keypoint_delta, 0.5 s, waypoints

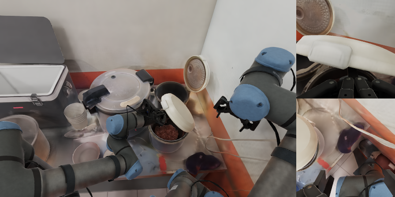R 326 509 341, 6 100 7, 73 1 -68, 88. L 102 645 490, 78 39 50, 54 0 -84, 0. Camera 999, 1 73 68, 100 -1 0

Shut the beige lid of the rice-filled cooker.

R500500500 L547460518500507494501507494
